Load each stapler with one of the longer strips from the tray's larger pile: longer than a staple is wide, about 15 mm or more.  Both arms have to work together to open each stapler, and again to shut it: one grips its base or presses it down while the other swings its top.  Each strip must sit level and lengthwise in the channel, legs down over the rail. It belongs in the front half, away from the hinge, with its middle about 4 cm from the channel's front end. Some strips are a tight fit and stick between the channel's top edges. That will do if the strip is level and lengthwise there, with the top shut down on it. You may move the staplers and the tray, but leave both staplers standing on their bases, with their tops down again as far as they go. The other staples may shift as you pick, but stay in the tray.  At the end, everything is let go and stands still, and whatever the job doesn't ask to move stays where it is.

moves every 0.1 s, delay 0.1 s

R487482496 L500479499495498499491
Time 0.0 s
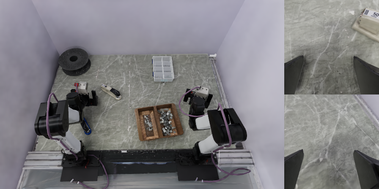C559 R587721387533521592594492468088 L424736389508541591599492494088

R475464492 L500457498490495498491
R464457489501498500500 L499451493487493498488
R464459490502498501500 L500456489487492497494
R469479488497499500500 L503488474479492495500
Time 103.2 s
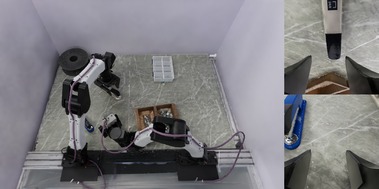C559 R449729344434523571573498568061 L463722392496600501557501582060

L512501498496497500500
L511501497497497500500
L509502494496498501500
L508501492496498501500
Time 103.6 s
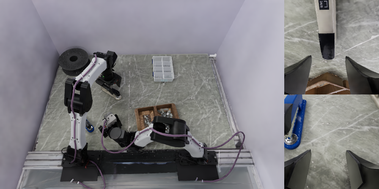C559 R449729344434523571573498568061 L464722394496600501556502583060

L508501492497499500500
L507501492497499500500
L506501492497499500500
L506501492497499500500
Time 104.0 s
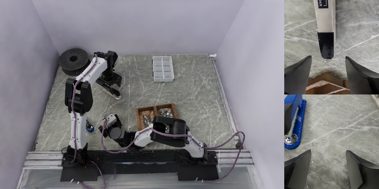C559 R449729344434523571573498568061 L465722394496600500556502583060

L504501494
L502501496
L500501498
hold
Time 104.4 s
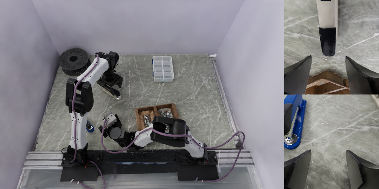C559 R449729344434523571573498568061 L466722392495600498555504583060

hold
hold
L499508501500499500495
L497514502500499500495
L496518503
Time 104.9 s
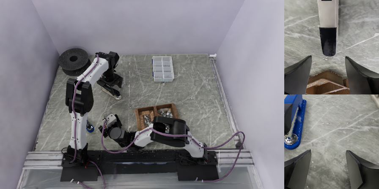C559 R449729344434523571573498568061 L466722392495600498555505583058

L497514505
L499512507502499499495
L499510507502499499495
L499511505
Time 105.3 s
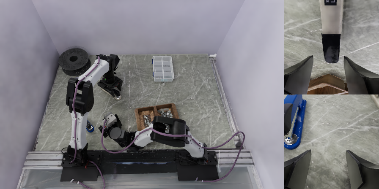C559 R449729344434523571573498568061 L466726391494600496555507583053

L499512505
L499512505
L499512506502498499500
L499509506502498499500
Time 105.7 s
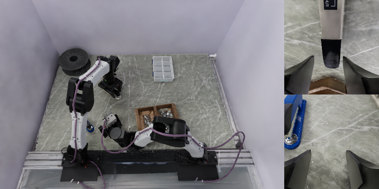C559 R449729344434523571573498568061 L466729391494600496555507583051

L499506506
L499504506
L499503505
L498503504
